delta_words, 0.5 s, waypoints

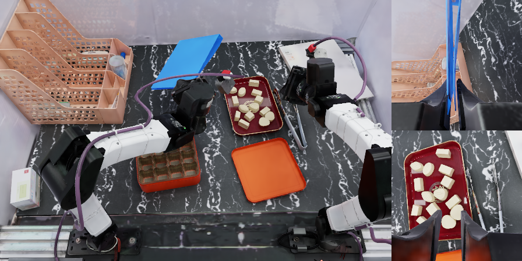R 255 777 628, -14 55 83, 96 28 -2, 25. L -59 707 607, -3 20 98, 50 85 -16, 8. Camera 929, -2 85 53, 100 3 0

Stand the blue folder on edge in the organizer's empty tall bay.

R right 63 down 49 away 5 tipaway 3 ccw 5 tipright 17 open 1 L left 55 up 2 away 38 tipnear 5 ccw 30 tipright 27 close 8
